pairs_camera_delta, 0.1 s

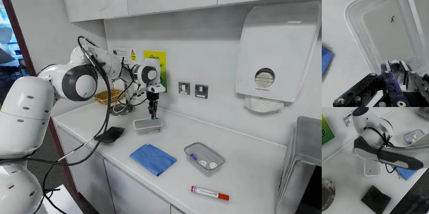R -43 62 1029, 2 95 31, 22 -30 93, 20. Camera 574, -4 -91 -42

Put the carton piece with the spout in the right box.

position x=+2 y=+0 z=-2 rotation rx=+0.1 ry=-0.1 rz=+0.0 grip=-20
